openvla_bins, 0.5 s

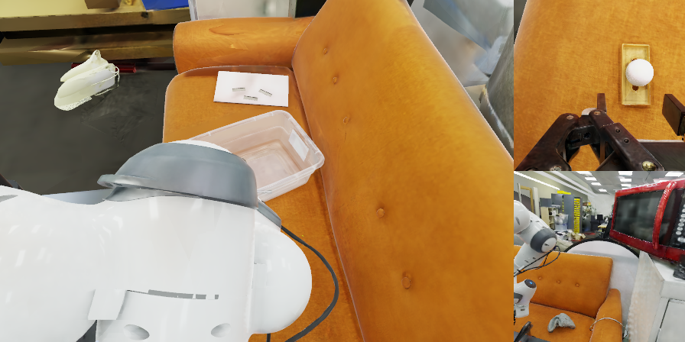R -64 242 929, -20 17 97, 95 -20 23, 58. Camera 984, 0 -61 -79

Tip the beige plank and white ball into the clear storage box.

128 128 128 127 128 129 171
